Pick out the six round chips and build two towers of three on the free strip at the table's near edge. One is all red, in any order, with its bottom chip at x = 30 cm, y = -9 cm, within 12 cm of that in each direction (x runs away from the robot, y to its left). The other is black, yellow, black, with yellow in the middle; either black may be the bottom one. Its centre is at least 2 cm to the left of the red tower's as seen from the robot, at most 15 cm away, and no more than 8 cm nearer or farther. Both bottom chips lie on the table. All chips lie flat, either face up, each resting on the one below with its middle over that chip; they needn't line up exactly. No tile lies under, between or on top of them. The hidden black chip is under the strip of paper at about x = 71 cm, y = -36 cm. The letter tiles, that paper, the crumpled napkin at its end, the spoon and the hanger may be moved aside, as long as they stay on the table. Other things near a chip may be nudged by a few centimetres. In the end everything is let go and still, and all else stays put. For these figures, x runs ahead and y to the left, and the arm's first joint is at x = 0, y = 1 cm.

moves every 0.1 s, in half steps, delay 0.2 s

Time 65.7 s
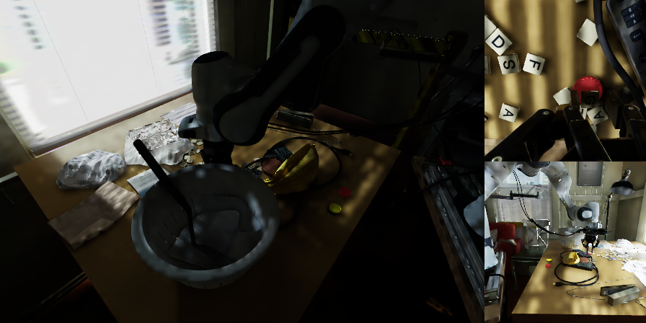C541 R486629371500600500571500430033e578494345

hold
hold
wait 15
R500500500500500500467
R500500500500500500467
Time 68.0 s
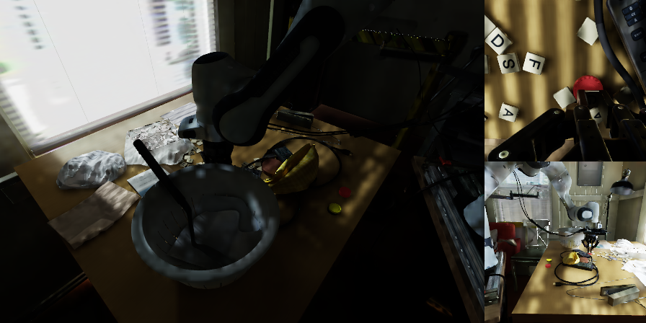C541 R486629370500600500571500430017e577494345

R498482501500500500483
R498466501
R475460514
R455458525
R443472532
R436490536
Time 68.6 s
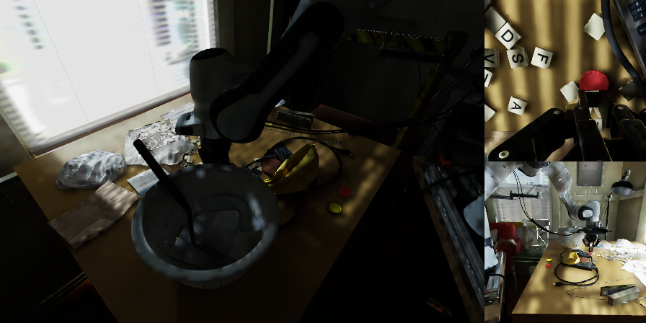C541 R483627371499600500571501430017e577495345

R449524527
R465550517
R482556507
R491550502500496494490
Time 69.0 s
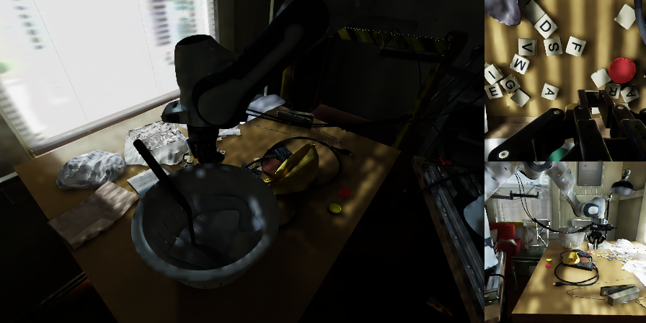C541 R475623376498600500570501429017e575499347

R494532500
R494514500
R494502500502496499523
R499502498502498499523
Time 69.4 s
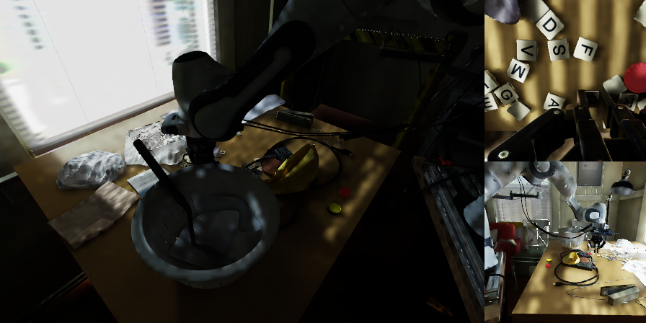C541 R474631377500600500570500429018e573505348

R503480497500498497522
R507458496499498498513
R531458490499524498500
R557462481499550498500
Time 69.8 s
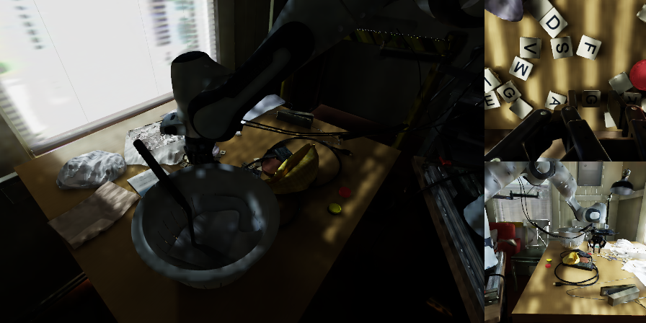C541 R473630377499600500571501429038e573505348

R582474473500568497500
R595484470500574497500
R586486472500562500500
R574486476500550500500
